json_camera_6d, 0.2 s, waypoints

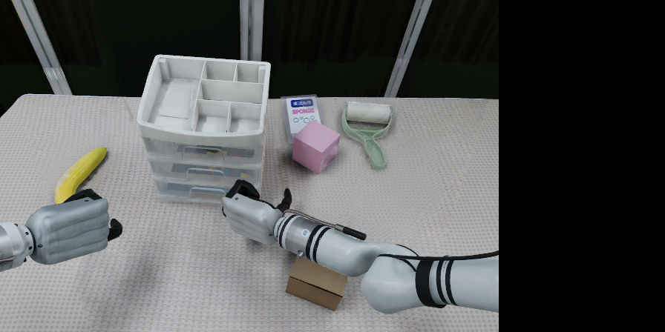R 19 54 804, 21 -23 95, -97 9 24, 99, tips -23 70 139, -32 155 142, -33 83 87, -45 85 69, -60 80 59. L -277 90 674, -37 -6 93, 93 3 37, 101, tips -9 69 141, 5 158 147, 14 81 85, 30 86 76, 47 84 69. Camera 714, 1 -63 -78
{"right": {"position": [0.019, 0.054, 0.804], "rotation": [0.143, 0.969, 0.201, -0.967, 0.093, 0.237], "gripper": 0.099, "thumb": [-0.023, 0.070, 0.139], "index": [-0.032, 0.155, 0.142], "middle": [-0.033, 0.083, 0.087], "ring": [-0.045, 0.085, 0.069], "little": [-0.060, 0.080, 0.059]}, "left": {"position": [-0.277, 0.090, 0.674], "rotation": [0.050, -0.998, -0.045, 0.927, 0.029, 0.374], "gripper": 0.101, "thumb": [-0.009, 0.069, 0.141], "index": [0.005, 0.158, 0.147], "middle": [0.014, 0.081, 0.085], "ring": [0.030, 0.086, 0.076], "little": [0.047, 0.084, 0.069]}}

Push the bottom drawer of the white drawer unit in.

{"right": {"position": [0.018, 0.051, 0.802], "rotation": [0.141, 0.968, 0.209, -0.968, 0.090, 0.234], "gripper": 0.105, "thumb": [-0.023, 0.070, 0.139], "index": [-0.032, 0.155, 0.142], "middle": [-0.033, 0.083, 0.087], "ring": [-0.045, 0.085, 0.069], "little": [-0.060, 0.080, 0.059]}, "left": {"position": [-0.277, 0.090, 0.674], "rotation": [0.049, -0.998, -0.044, 0.927, 0.029, 0.374], "gripper": 0.105, "thumb": [-0.009, 0.069, 0.141], "index": [0.005, 0.157, 0.147], "middle": [0.014, 0.081, 0.085], "ring": [0.030, 0.086, 0.076], "little": [0.047, 0.084, 0.069]}}
